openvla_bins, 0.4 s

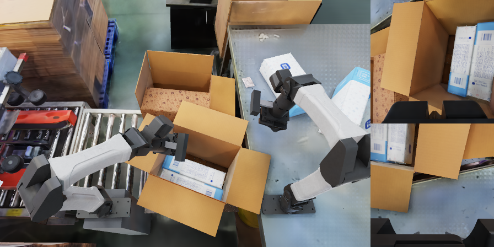R 355 7 853, -12 45 89, 20 -86 46, 44. L -72 75 862, 47 12 87, -15 99 -5, 0. Camera 1212, 0 -48 -88

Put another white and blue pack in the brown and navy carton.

158 127 122 124 155 176 188 131 130 122 117 138 116 0
